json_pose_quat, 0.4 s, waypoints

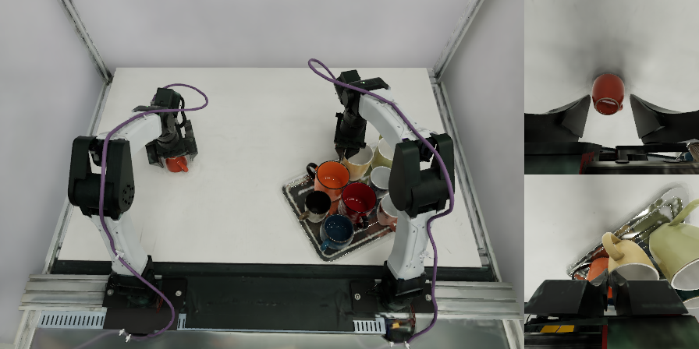R 363 -205 88, 14 -3 -99, -20 -98 0, 7. L 381 275 31, 30 11 -95, 30 -95 -2, 83. Camera -182 -6 940, 49 3 -87, 2 -100 -2
{"right": {"position": [0.363, -0.205, 0.088], "rotation": [0.009, 0.992, -0.102, 0.072], "gripper": 0.007}, "left": {"position": [0.381, 0.275, 0.031], "rotation": [0.033, -0.976, -0.147, -0.158], "gripper": 0.083}}

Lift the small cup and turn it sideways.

{"right": {"position": [0.358, -0.207, 0.089], "rotation": [0.005, 0.992, -0.098, 0.080], "gripper": 0.000}, "left": {"position": [0.383, 0.275, 0.027], "rotation": [0.032, -0.975, -0.147, -0.160], "gripper": 0.042}}
